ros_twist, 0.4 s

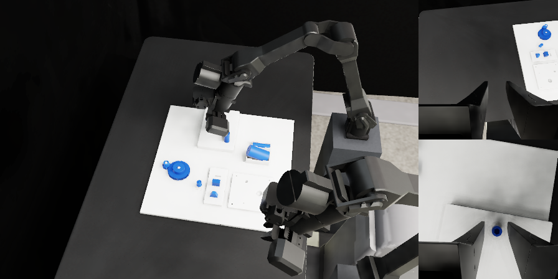R 440 -192 42, 37 5 -93, 12 -99 0, 28. L 265 270 294, 56 -7 -82, -14 -99 -1, 22. Camera 321 694 1096, 8 -61 -79, -99 -13 0

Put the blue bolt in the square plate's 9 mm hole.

right_twist: {linear: {x: 0.000, y: 0.000, z: -0.004}, angular: {x: 0.01, y: -0.01, z: 0.00}}
right_gripper: {position: 0.023}
left_twist: {linear: {x: 0.000, y: 0.000, z: 0.000}, angular: {x: 0.00, y: 0.00, z: 0.00}}
left_gripper: {position: 0.021}
